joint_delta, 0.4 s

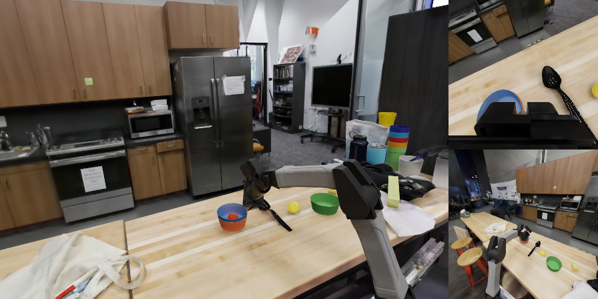R joints 17 114 97 -27 21 37, 516 120 67, 75 -14 -64, -37 -90 -23, 0. Camera -213 547 572, 87 -41 -29, -44 -90 -6

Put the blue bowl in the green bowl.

R501498495503501500499
